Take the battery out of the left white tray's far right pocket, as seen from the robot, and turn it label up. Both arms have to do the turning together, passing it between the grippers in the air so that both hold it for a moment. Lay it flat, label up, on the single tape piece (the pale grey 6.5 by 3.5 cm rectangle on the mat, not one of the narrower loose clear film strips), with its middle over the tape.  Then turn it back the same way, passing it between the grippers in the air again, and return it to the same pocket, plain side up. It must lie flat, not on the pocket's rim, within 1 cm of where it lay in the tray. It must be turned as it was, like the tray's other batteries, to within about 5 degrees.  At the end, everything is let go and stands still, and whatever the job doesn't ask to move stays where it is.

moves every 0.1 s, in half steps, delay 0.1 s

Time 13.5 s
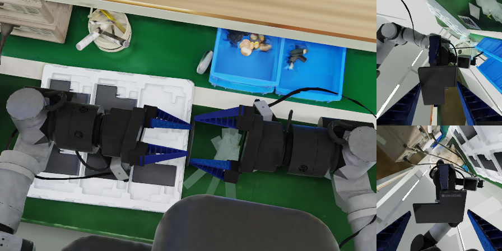C581 R502737281401501516491578438093e579715214 L502740280599500485512562578066e422715232

R502500500500500500484
R502500500500500500489
R502500500500500500489
R502500500500500500489
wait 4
L500500500500500500515
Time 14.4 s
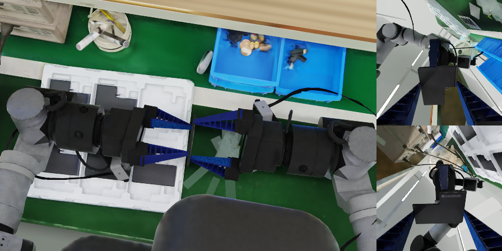C581 R502737281401501515491578438088e580715214 L502740280599500485512562578066e422715232

L500500500500500500515
L498500500500500500510
hold
hold
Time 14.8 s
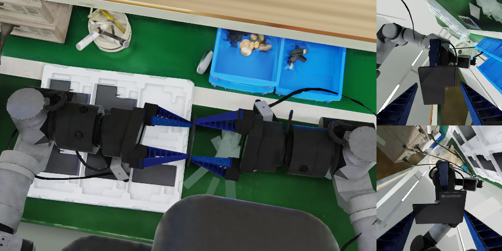C581 R502737280401501515491578438088e581715213 L502740280599500485512562578079e422715232

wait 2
R504500499497502496490
R510502498495504493490
R522506496491508483490
R532506497488512476490
R535506494487514474490
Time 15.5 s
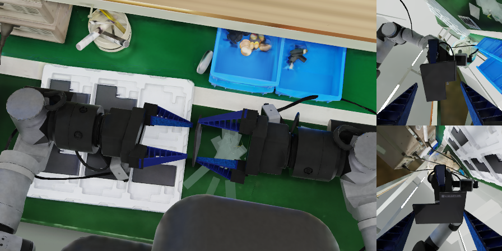C581 R506738280403514521496574432088e585713208 L502740280599500485512562578079e422715233

R535508494485514472490
R534510494485514472490
R532510497487514472490
R532512495485514472490
